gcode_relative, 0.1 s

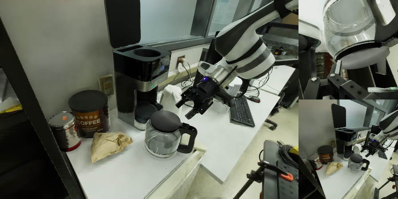R 561 74 318, 36 61 -70, -73 66 19, 88. Camera 419 514 658, 46 -69 -55, -80 -59 7

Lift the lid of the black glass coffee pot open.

G91 G1 X0.5 Y0.9 Z-4.3 A0.1 B0.1 C-0.3 S87.6
